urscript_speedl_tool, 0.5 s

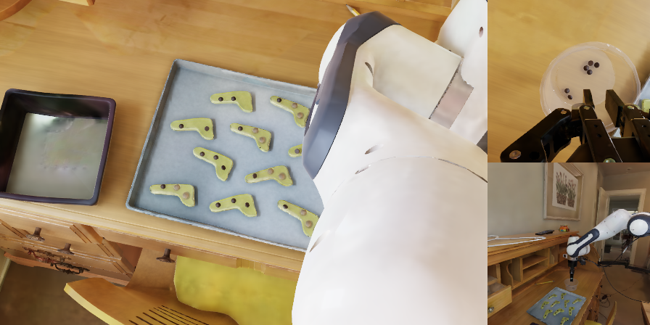R 227 764 315, -3 100 -1, -98 -3 -19, 16. Camera 843, 0 93 36, 100 0 0

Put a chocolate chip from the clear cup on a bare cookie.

speedl(in_tool([-0.001, -0.001, 0.092, 0.00, 0.00, 0.00]), a=5)
rq_move(205)
